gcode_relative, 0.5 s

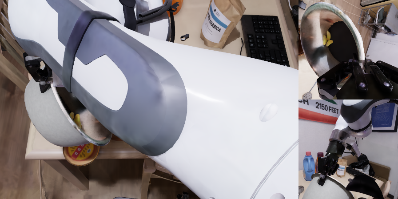R 356 410 335, -21 49 -84, -34 77 54, 14. Camera 100 213 853, 43 -1 -90, 8 -100 4

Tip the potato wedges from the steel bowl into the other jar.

G91 G1 X13.9 Y-39.2 Z4.1 A11.8 B1.6 C1.9 S0.0
